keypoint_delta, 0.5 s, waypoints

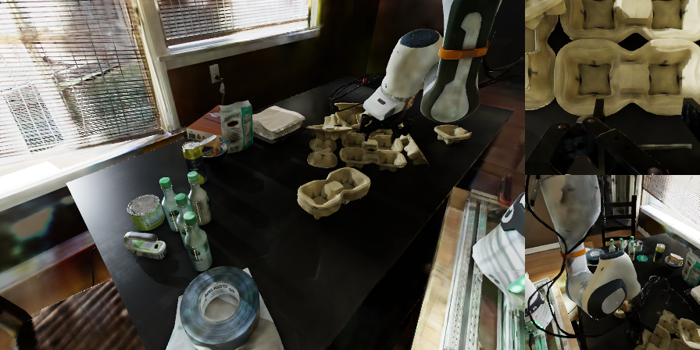R 361 409 745, 9 92 39, 97 0 -22, 74. Camera 540, -2 58 81, 100 4 0

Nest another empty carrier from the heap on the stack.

R512612550496500502504500499
